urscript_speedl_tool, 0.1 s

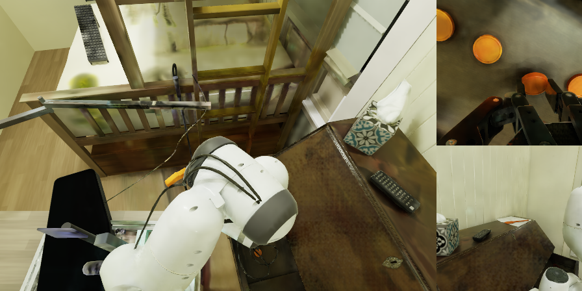R 162 1031 265, 7 100 5, -62 0 78, 30. Camera 950, 0 83 56, 100 0 0

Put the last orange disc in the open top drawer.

speedl(in_tool([0.000, 0.000, 0.010, 0.00, 0.00, 0.00]), a=5)
rq_move(254)
